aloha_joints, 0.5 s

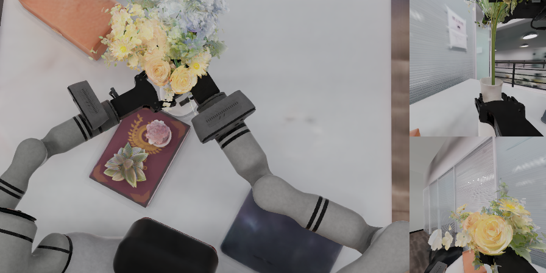R joints 70 76 -139 -112 -12 33 98, 420 138 440, 57 82 -2, 82 -57 -1, 53. L joints 15 -105 100 104 77 30 -102, 403 149 198, 81 -57 -18, -57 -82 0, 64. Camera 133 -51 1344, 16 7 -98, 39 -92 0
[0.262, -1.836, 1.751, 1.820, 1.338, 0.525, -1.780, 1.00, 1.221, 1.324, -2.418, -1.956, -0.208, 0.577, 1.703, 0.82]

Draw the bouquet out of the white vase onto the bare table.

[0.262, -1.836, 1.751, 1.820, 1.338, 0.525, -1.780, 0.85, 1.431, 1.104, -2.389, -1.950, 0.066, 0.547, 1.731, 0.19]
